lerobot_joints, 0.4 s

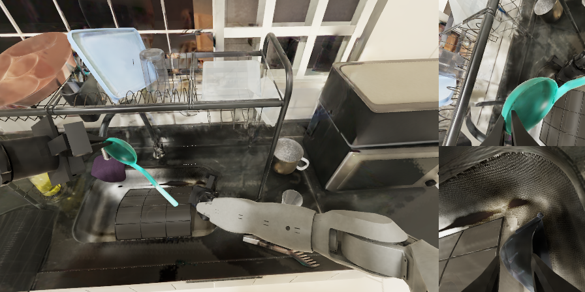R joints -46 -13 91 70 -108 14 -44, 612 128 -15, 67 19 -71, -14 -92 -37, 29. L joints 55 106 -61 -140 40 14 15, 439 275 481, 70 -51 -50, -68 -29 -67, 6. Torso joints -119. Base. Head 0 49. Camera 158 59 786, 66 -1 -75, -1 -100 0
{"right_j1.pos": -46.3, "right_j2.pos": -13.4, "right_j3.pos": 90.7, "right_j4.pos": 69.7, "right_j5.pos": -107.6, "right_j6.pos": 13.7, "right_j7.pos": -43.6, "right_grip.pos": 33, "left_j1.pos": 55.4, "left_j2.pos": 105.5, "left_j3.pos": -60.9, "left_j4.pos": -140.2, "left_j5.pos": 39.8, "left_j6.pos": 13.8, "left_j7.pos": 15.2, "left_grip.pos": 7, "t1.pos": -119.2, "forward.pos": 0.0, "left.pos": 0.0, "turn_left.pos": 0.0, "pan.pos": 0.0, "tilt.pos": 48.8}

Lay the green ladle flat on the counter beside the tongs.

{"right_j1.pos": -46.6, "right_j2.pos": -15.3, "right_j3.pos": 90.7, "right_j4.pos": 76.4, "right_j5.pos": -107.6, "right_j6.pos": 14.3, "right_j7.pos": -48.4, "right_grip.pos": 34, "left_j1.pos": 55.4, "left_j2.pos": 105.5, "left_j3.pos": -60.9, "left_j4.pos": -140.2, "left_j5.pos": 39.8, "left_j6.pos": 13.8, "left_j7.pos": 15.2, "left_grip.pos": 0, "t1.pos": -119.2, "forward.pos": 0.0, "left.pos": 0.0, "turn_left.pos": 0.0, "pan.pos": 0.0, "tilt.pos": 48.8}
